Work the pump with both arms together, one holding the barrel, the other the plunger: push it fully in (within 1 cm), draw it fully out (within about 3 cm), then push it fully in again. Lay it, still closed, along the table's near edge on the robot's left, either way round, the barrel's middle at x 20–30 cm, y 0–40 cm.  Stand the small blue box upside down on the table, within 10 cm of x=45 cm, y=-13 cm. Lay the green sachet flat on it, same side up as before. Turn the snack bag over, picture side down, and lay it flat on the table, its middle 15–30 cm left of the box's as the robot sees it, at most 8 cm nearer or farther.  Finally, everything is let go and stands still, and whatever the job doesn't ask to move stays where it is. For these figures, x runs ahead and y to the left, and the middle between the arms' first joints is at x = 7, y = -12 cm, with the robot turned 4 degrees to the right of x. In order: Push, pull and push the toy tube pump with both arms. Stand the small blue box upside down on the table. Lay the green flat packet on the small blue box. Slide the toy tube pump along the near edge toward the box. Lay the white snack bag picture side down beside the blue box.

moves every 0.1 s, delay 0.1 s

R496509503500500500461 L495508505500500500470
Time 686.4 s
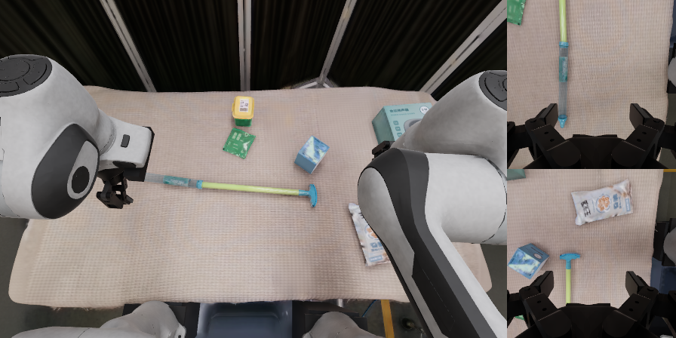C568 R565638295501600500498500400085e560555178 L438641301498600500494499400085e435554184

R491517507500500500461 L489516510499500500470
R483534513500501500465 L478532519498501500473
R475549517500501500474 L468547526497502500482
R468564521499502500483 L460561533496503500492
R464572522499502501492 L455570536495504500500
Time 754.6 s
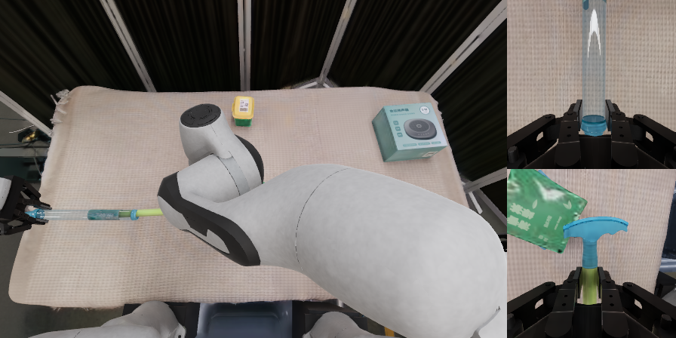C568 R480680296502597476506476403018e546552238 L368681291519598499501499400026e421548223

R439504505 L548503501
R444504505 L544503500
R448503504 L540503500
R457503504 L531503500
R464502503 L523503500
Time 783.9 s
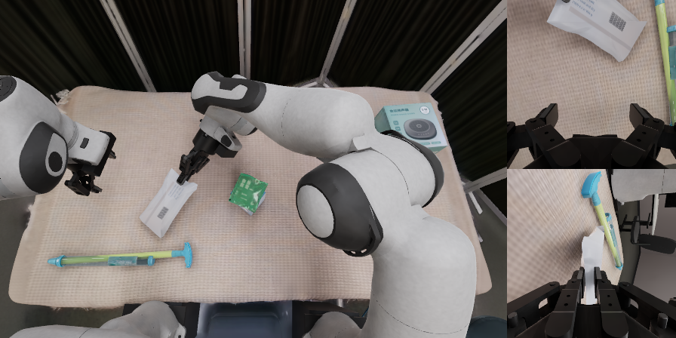C568 R451690318445549432470413462012e543589282 L409665314501600500481500402085e428547210

R502511499500500500540
R502517500500500500540
R503523501500500500540
R504527503500500500540
R505527508501499500538
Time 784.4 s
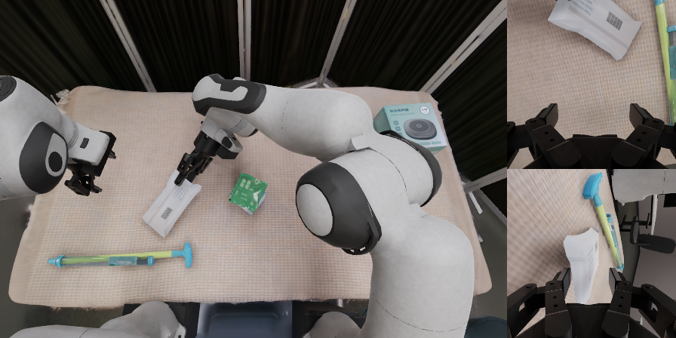C568 R451693318445548432469412463051e543590283 L409665314501600500481500402085e428547210

R505526512502499500530
R508521518502499500521
R511516521503499500513
R515510524503498500500
R518504524502498500500
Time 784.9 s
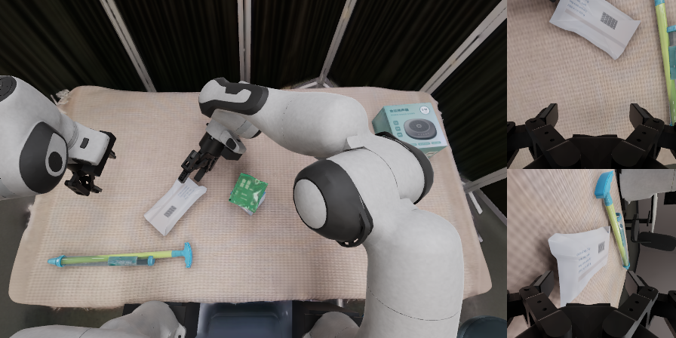C568 R453698321444548432468412464085e543594285 L409665314501600500481500402085e428547210

R519495523502497500500
R518488522501497500500
R516477518501497500500
R514467516501497499500
R512457512501497498500
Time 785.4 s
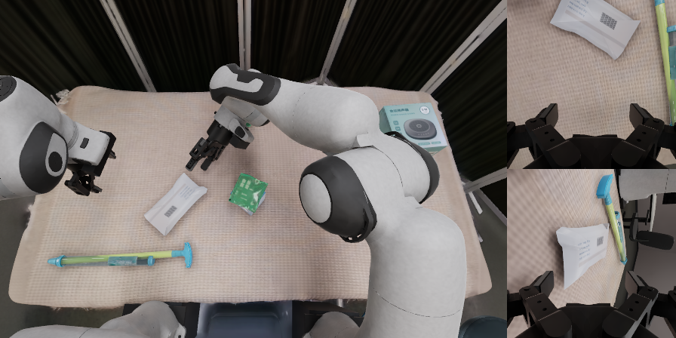C568 R459693329443547433471412464085e546595286 L409665314501600500481500402085e428547210

R511449508501497497500
R509446505501498496500
R508446503501499496500
R506456501500499496500
R505465499500499497500
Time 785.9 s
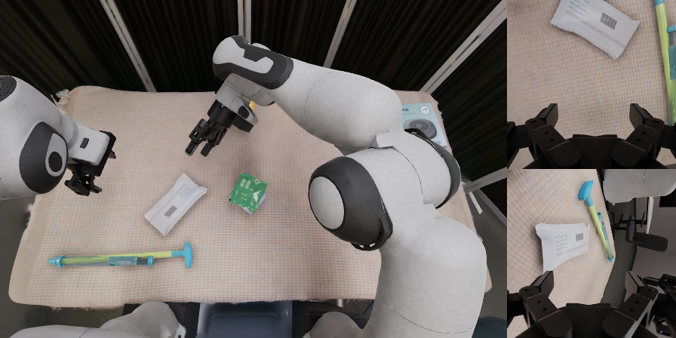C568 R461675333444547432472412462085e548588283 L409665314501600500481500402085e428547210

R503480498
R502492498
R502499498
R502501497
R502501498
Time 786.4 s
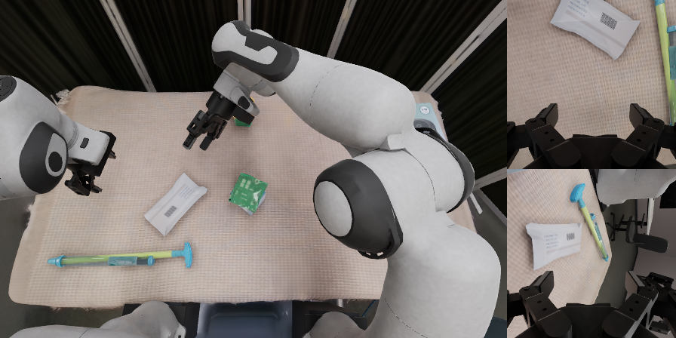C568 R462668333445549432471413461085e548585281 L409665314501600500481500402085e428547210

R502501498
R501501498
R501502498
R501502499
R501502499
